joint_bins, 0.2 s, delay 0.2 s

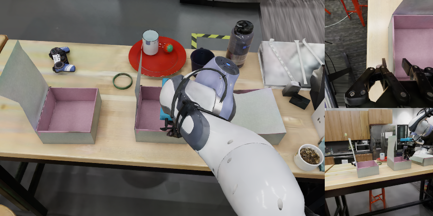R joints -15 -17 3 -136 28 122 86, 478 -15 111, 15 37 -92, 93 -37 0, 42. Camera 5 175 941, 55 -19 -81, -32 -95 0

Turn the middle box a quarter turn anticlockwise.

129 129 129 126 130 132 128 7
